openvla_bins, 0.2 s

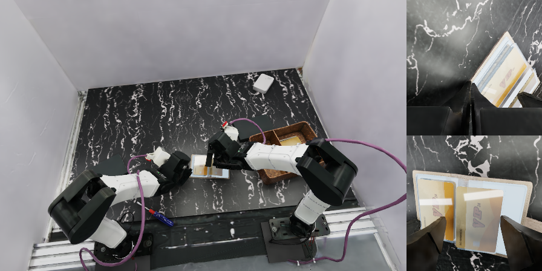R 52 105 944, -25 -1 97, 96 13 25, 68. L -61 142 946, 14 -13 98, 60 -78 -19, 0. Camera 891, -2 -54 -84

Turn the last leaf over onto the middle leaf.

128 128 128 128 128 128 190 128 129 128 128 129 129 0
